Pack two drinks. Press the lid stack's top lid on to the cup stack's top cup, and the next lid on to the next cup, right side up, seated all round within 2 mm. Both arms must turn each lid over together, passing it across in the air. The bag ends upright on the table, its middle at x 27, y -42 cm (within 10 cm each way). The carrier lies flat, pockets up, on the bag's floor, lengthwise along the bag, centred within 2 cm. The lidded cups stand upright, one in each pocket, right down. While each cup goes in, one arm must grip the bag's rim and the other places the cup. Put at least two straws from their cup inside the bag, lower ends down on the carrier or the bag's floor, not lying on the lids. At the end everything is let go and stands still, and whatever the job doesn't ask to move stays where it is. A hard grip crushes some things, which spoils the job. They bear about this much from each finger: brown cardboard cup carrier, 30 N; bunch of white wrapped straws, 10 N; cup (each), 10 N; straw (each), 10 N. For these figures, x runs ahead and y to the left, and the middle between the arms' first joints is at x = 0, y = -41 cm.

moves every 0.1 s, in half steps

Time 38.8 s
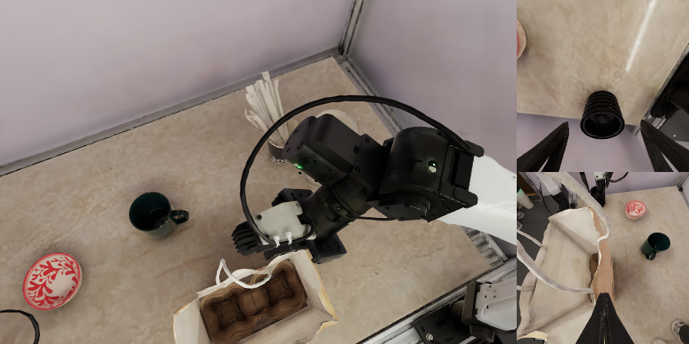C564 R503620276440574469461508592002 L396658220500600498562498421094

R497496501
R497498501
hold
hold
hold
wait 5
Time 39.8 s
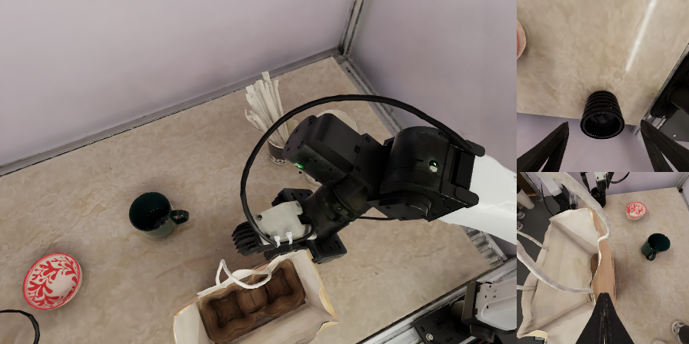C564 R503620276440574468461508592002 L396658220500600498562498421094

hold
hold
hold
hold
hold
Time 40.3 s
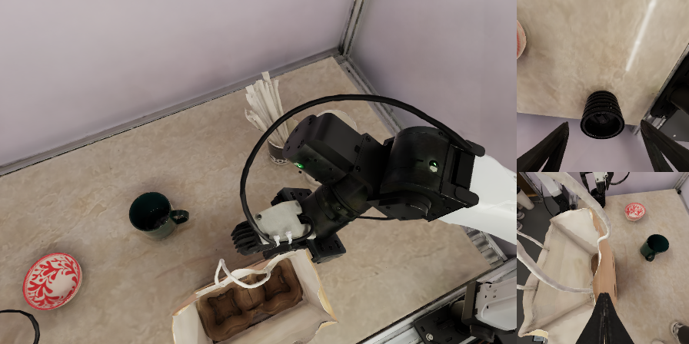C564 R502620277440573469461507592002 L396658220500600498562498421094

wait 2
R495506511
R490512522498502499500
R487516529496502498500
R485518533
R486516526495498497500
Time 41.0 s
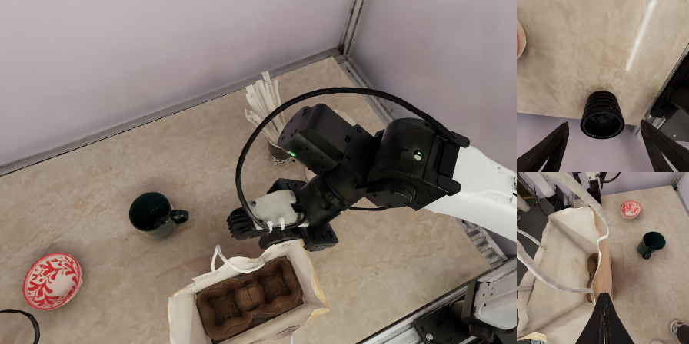C564 R500622281439573469464509593002 L396658220500600498562498421094

R487514523495496497500
R489512519495494497500
R494510517493494497500
R501506507495494497500
R504502500496496498500
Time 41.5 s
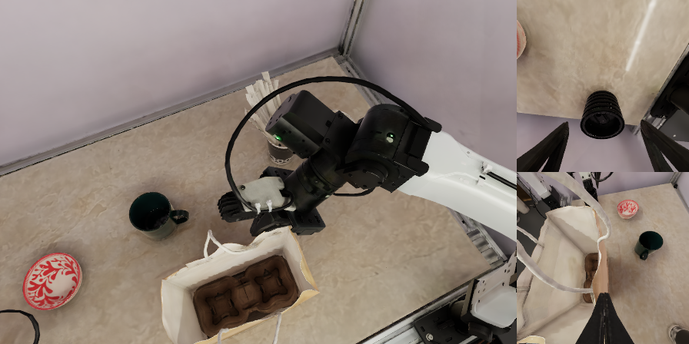C564 R497624286439572467463511592002 L396658220500600498562498421094

R508500493497496497537
R506500492497496497537
R508500493499496497526
R508502493
R508504493
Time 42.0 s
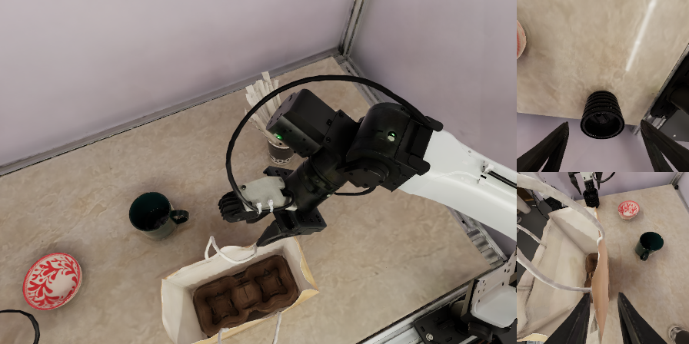C564 R498624286440572466462511592038 L396658220500600498562498421094

R505504494
R504504495
R501502498
hold
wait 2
R505480504
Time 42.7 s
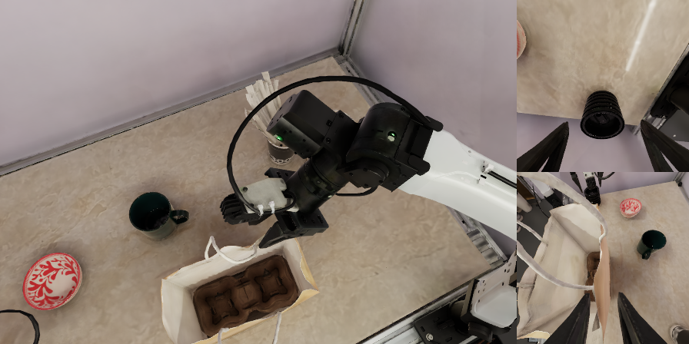C564 R499624285441573466462512592038 L396658220500600498562498421094

R512460508
R520438509
R528426511
R541432501
R549440489498500495500
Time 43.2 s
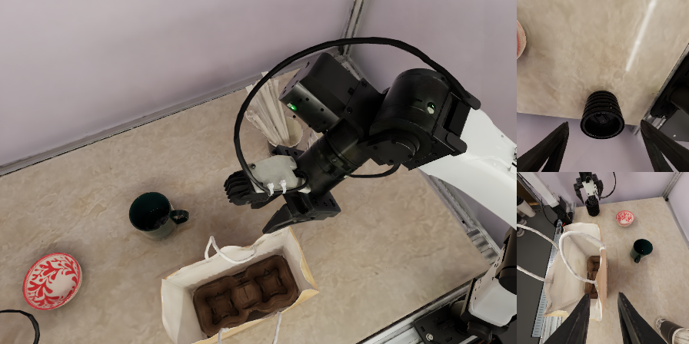C564 R501610288437571468462508592038 L396658220500600498562498421094

R554466470500498496500
R552482460503498499500
R547488456505498503500
R543480460510500507500
R521474472513500510500
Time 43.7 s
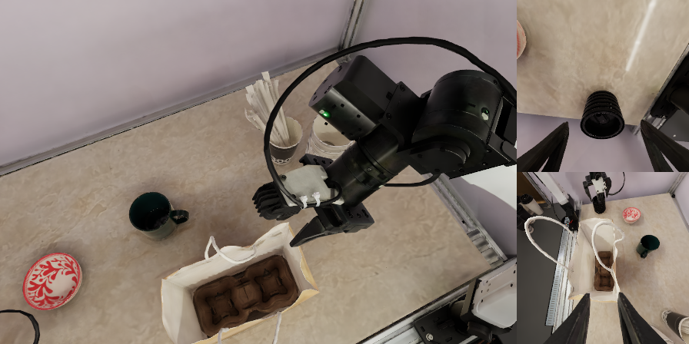C564 R509607281439572466460509591038 L396658220500600498562498421094

R514484480511500509500
R508496488511502505500
R510502487510504502500
R511496485511504505500
R514490484510504507500
